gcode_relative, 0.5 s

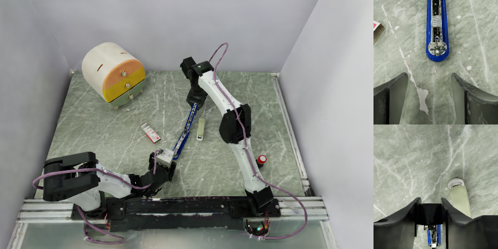R 444 -85 87, 24 -13 -96, -44 -90 2, 27. L 186 46 37, 85 -39 -36, -43 -90 -5, 56. Camera -186 4 948, 52 -4 -85, -2 -100 4

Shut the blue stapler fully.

T1 G91 G1 X0.0 Y0.0 Z0.0 A0.0 B0.0 C0.0 S22.6
T2 G91 G1 X-0.6 Y0.9 Z-5.2 A0.0 B-0.4 C-0.1 S56.2
